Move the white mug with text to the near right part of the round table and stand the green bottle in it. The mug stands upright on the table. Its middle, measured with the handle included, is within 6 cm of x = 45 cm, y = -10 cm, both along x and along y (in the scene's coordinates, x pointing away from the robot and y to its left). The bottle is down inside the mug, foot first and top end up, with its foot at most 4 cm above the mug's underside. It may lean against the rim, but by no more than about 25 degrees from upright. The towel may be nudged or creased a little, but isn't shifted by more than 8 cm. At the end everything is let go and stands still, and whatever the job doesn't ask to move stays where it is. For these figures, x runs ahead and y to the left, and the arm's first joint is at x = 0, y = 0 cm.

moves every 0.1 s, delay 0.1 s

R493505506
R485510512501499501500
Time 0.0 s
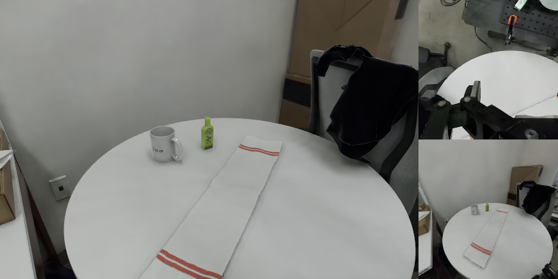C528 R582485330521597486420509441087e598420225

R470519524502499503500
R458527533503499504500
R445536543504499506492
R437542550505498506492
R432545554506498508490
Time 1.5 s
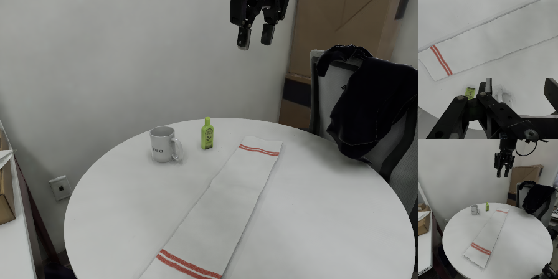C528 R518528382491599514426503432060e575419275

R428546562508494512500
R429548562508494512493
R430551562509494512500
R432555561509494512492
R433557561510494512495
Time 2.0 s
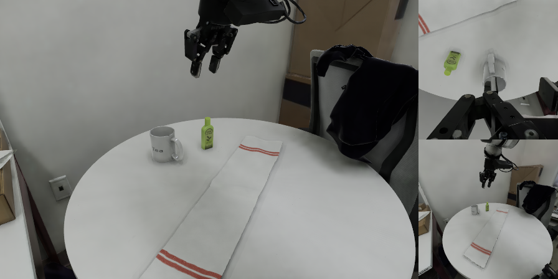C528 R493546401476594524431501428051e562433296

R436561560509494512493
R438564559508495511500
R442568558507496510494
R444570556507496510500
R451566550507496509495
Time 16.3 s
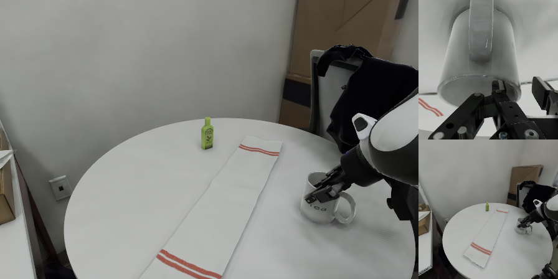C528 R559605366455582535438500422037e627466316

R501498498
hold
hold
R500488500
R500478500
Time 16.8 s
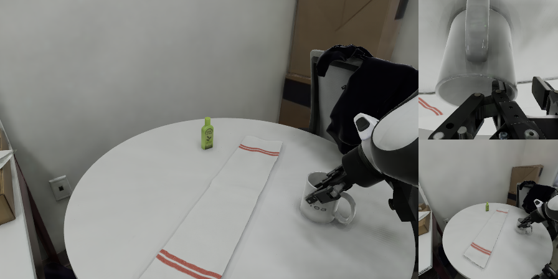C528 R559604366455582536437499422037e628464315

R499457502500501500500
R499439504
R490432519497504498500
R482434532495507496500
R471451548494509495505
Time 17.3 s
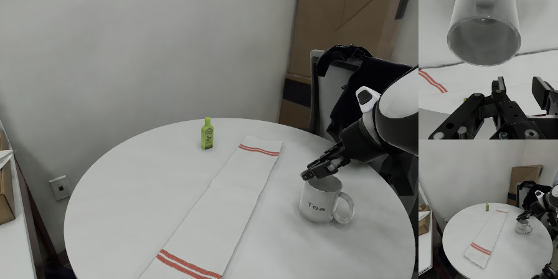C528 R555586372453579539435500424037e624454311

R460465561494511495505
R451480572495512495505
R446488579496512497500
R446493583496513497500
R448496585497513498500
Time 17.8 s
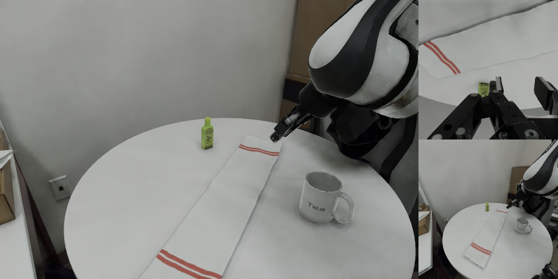C528 R539578395462583541426500433042e601445313

R450497587497513498500
R448497587497513499500
R446500588497513499505
R443503588498512500505
R442510589498512499505
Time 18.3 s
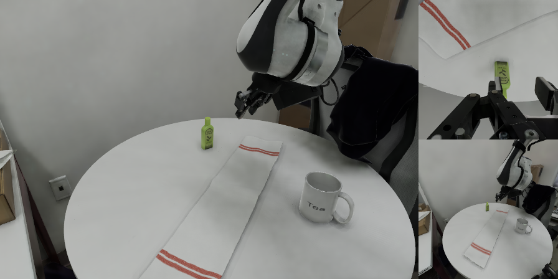C528 R522574423471585543417500444047e575452319

R441516589498512499500
R446526581499510499500
R449533574500508500500
R459534557501506500500
R468531545501504500500
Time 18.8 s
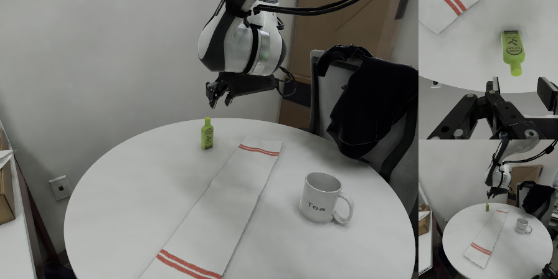C528 R507581448476587544411499454048e557471324

R476521530
R480510519
R483502512
R484497506
R486496503
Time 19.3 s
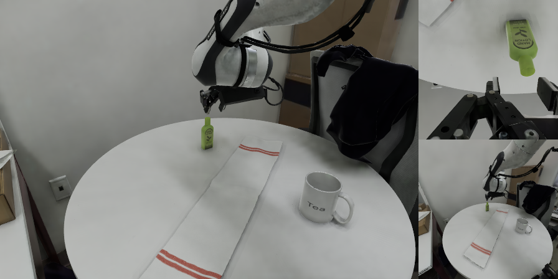C528 R505587455477586545410499456048e554486327

R487497501
R489499501
R492500500
R497501501
R501502501
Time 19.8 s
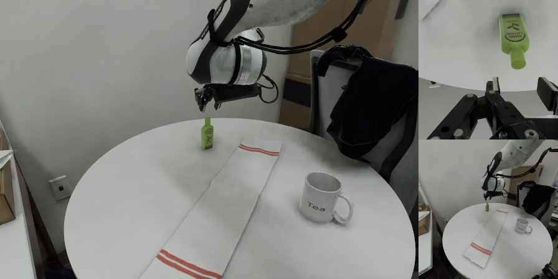C528 R500586455477586545410499456048e553487326

R503501501
R503500500
R502499500
hold
hold
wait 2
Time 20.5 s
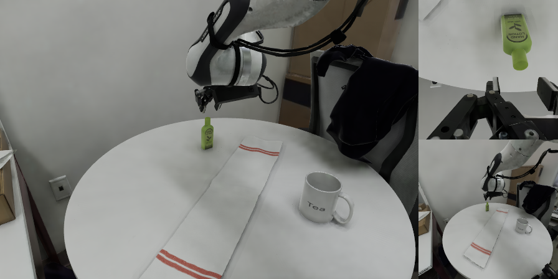C528 R501586455478586545410500456048e552488326

hold
R499499499
R499499498
R498499498
R499499498
hold
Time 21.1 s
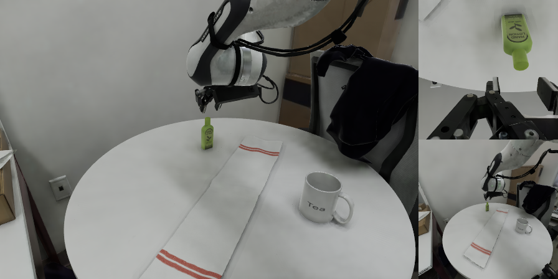C528 R501587455478586545410500456048e553488326

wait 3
R498505499
R496512499499500499500
R495520499
R494526501499500499500
R493528504
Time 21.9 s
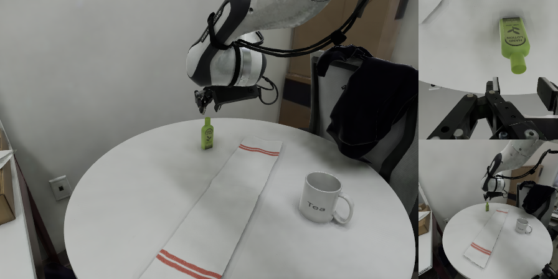C528 R501589454478587543410499456048e553490326

R492528506
R492526507
R493523508
R494517508
R496512508
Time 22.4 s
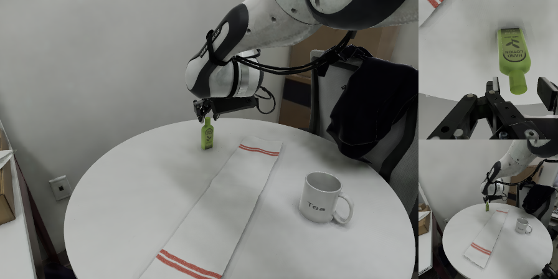C528 R500596454478588543410499456048e553497326

R497509507501501500493
R498507506501501500493
R498507505501501499491
R498507504
R498507503501501499494
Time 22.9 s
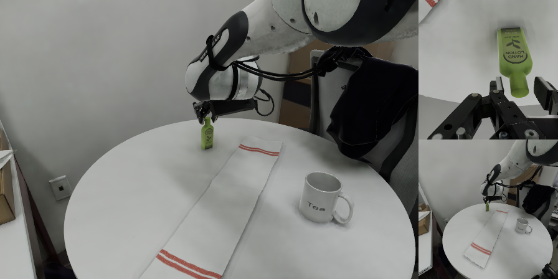C528 R499597455478588543410499456038e553501326

R498507503
R498507503501500499463
R498505503501500499465
R497503503502500500468
R497502501501500500478
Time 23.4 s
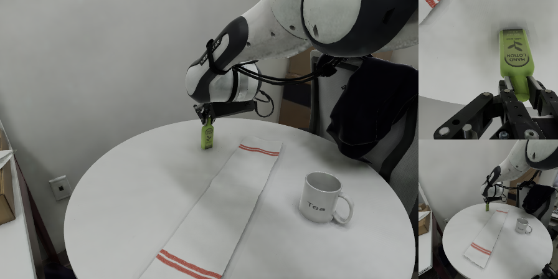C528 R499598456478588543410500456020e553503326

R498502500500500500480
R499502499500500500480
R500502499500500500480
R501502498
R501502498
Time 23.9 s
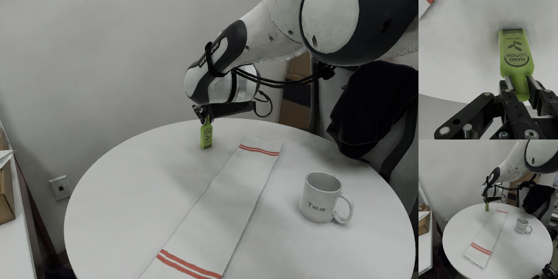C528 R499598456479587544410500456020e553501326

R501502498
R501502498
R501492498
R501482498
R509467489
R517452479499499500490
R527433465499497500490
R534420451498495500490
R544424430496493500490
R557448404491492498490
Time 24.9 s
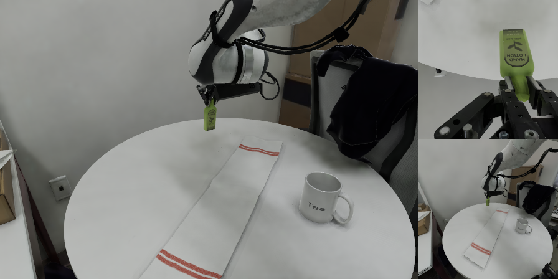C528 R503571460476582553410502456020e556481325

R569482379488491496490
R577502364488490495490
R581516354488489495490
R583522349489488495490
R582527346490488494490
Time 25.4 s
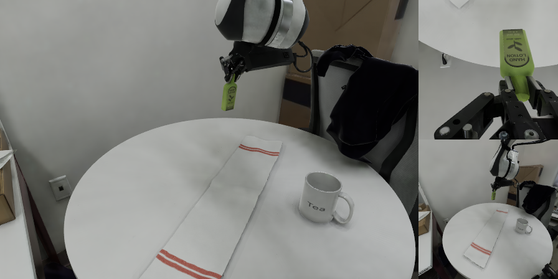C528 R523558441472582550412499452020e572452318

R579530347490488494490
R573529354492489494490
R568516373496490495490
R564498399501491496490
R563489415503491495490
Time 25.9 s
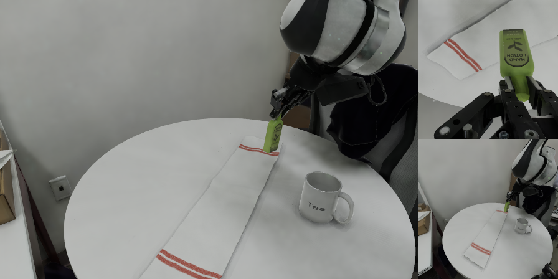C528 R548571397469587537417494444020e598437307

R557487429504492495490
R550488438504493495490
R537489453504494495490
R527489466505495495490
R517489480505496495490
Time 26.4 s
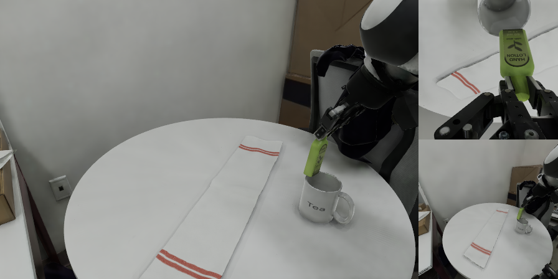C528 R565571375467587536420494441020e615432295

R510488490505496495490
R506488496504496495490
R506488499504496495490
R507488500504497495490
R508489500504497495490
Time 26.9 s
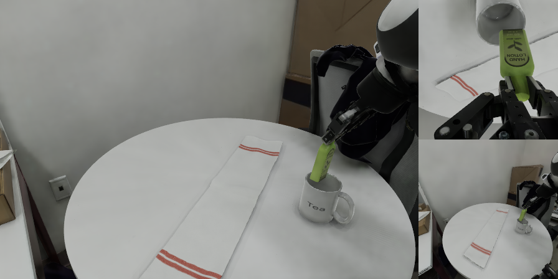C528 R566571373466587536421494439020e617431292

R508490500504498495490
R506493499502498496490
R503496499501499497490
R501498500
hold
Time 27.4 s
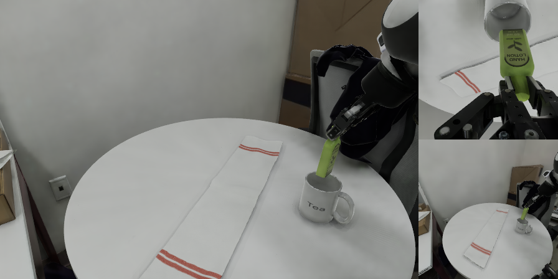C528 R568568373470587538422500437020e615429290

R499501501
R498502501
R498502501
R498502501
R498502501
R498502501
R498502501
R498502501
R498502501
R498501501
R499501502
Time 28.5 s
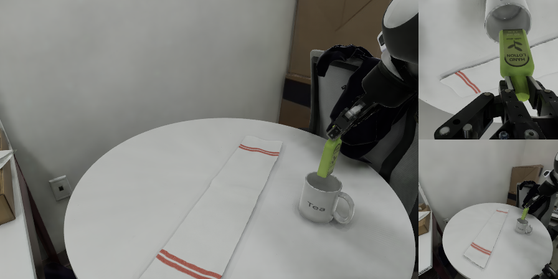C528 R568568372470587538422500437020e614429290

R499500502
R500500502
hold
hold
hold
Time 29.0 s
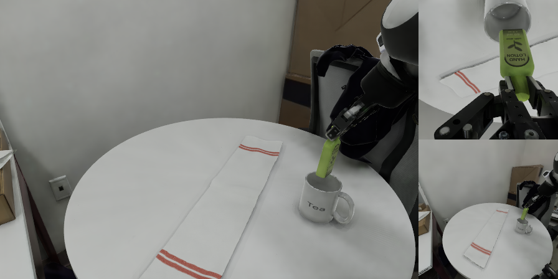C528 R567568373469587538422500438020e615429291

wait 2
R503506501
R506512503
R505517503
R503519503
R501521503
R500522503
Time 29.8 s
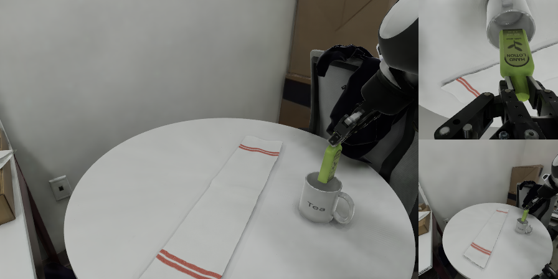C528 R569574373470588537421498439020e615433295

R499528502503498500490
R499534502503498500490
R499540502
R499544502
R499541503
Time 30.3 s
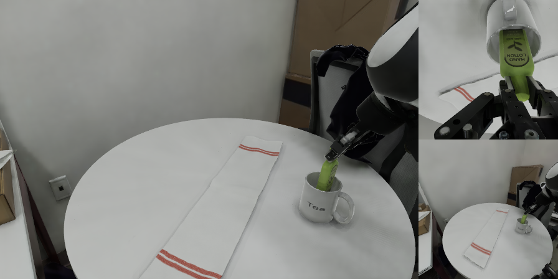C528 R569585373470588537421499439020e617441304

R499536503
R499529504
R500523504
R500515503
R500509502
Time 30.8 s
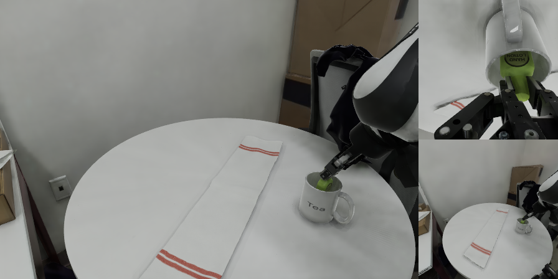C528 R569596373469588537421498439020e620451312

R500505501
R501502501
R501501501502499499515
R501500500502499499515
R501500500502499499515
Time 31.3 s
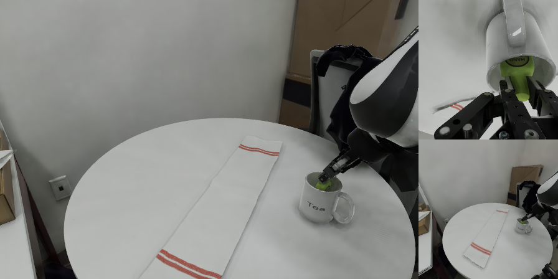C528 R569597374469588537421498439027e621453313

R501500499502499499507
hold
R500501498
R500501497
R500501497
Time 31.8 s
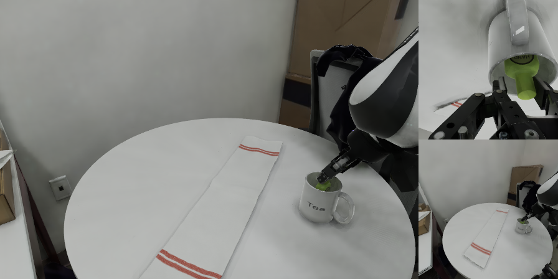C528 R569597374469587538421499438035e621454313

R500500497
R500499498
hold
R500488499
R501477500
R501455500500500500506
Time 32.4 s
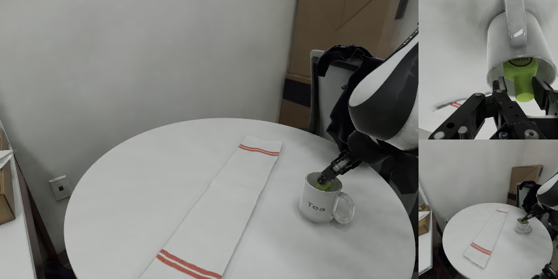C528 R569597374469587539422500438035e621452311

R502436499499500500506
R504425495498500500519
R507423490496500499514
R510437486496500497517
R511453484496500496508
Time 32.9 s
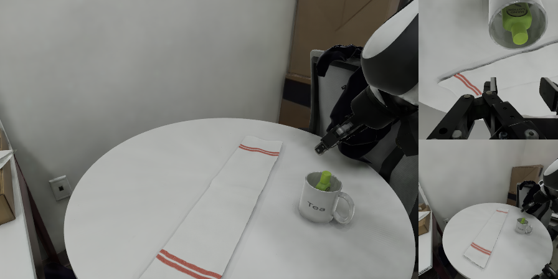C528 R567574377466585541422499437055e620439300

R510474484496500496506
R507487487496501497500
R505495491496501498500
R503497494497501499500
R502496496
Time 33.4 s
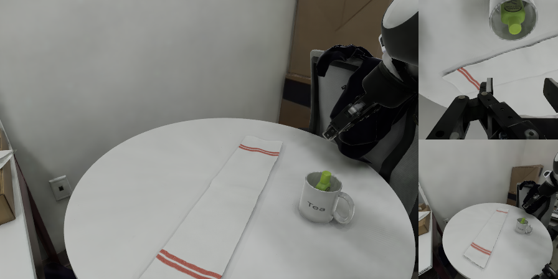C528 R568568374469586540422501438061e616430291

R503496497
R503496498
R503497498
R502498499
hold
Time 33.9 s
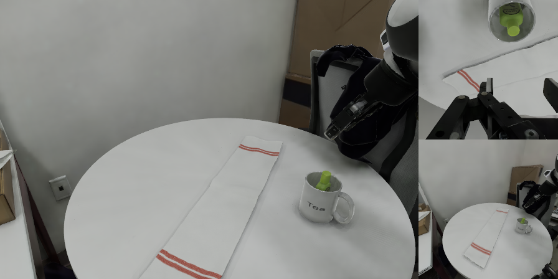C528 R569567374470587538421500438061e615429289

hold
hold
hold
hold
hold
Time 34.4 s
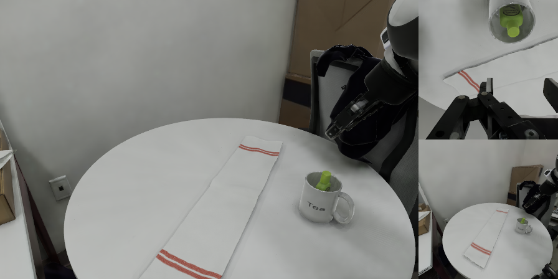C528 R569567373470587538421500438061e615428289

hold
hold
hold
hold
hold
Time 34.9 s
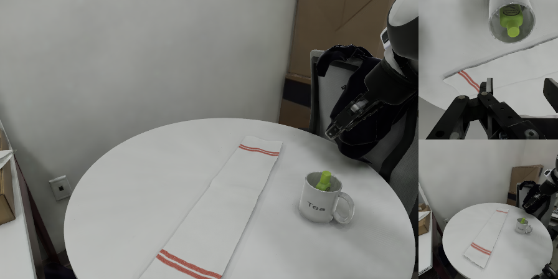C528 R569567373470587538421500438061e615428289

hold
hold
hold
hold
hold
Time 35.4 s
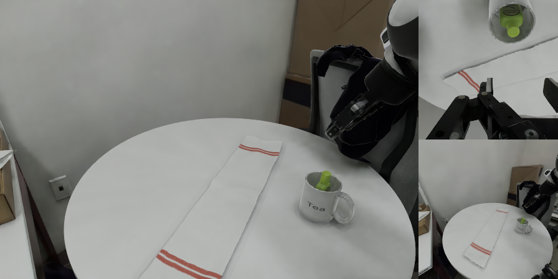C528 R569567373470587538421500438061e615428289

done
